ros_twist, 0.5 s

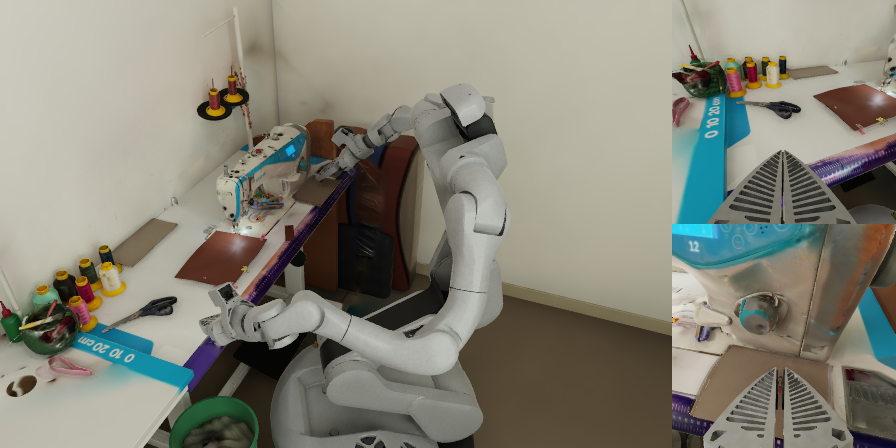R 83 -682 52, 69 -26 -67, -35 -94 0, 7. L 478 87 95, 52 -65 -56, -78 -63 0, 0. Base. Camera 307 1094 1057, -13 -81 -56, -99 16 0

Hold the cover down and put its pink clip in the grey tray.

right_twist: {linear: {x: -0.033, y: -0.050, z: -0.002}, angular: {x: -0.01, y: 0.01, z: -0.05}}
right_gripper: {position: 0.000}
left_twist: {linear: {x: 0.000, y: 0.000, z: 0.001}, angular: {x: 0.00, y: 0.00, z: 0.00}}
left_gripper: {position: 0.000}
cmd_vel: {linear: {x: 0.000, y: 0.000}, angular: {z: 0.000}}
